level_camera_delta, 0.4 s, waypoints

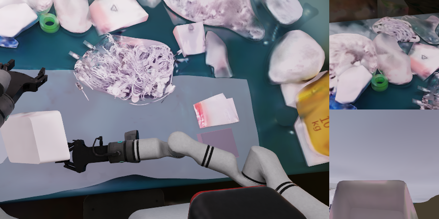R -65 753 58, -94 33 -9, 14 10 -99, 13. L -153 633 254, 14 60 79, 98 0 -18, 64. Camera 858, 28 92 27, 96 -29 0

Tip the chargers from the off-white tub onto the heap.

R506507504498501499551
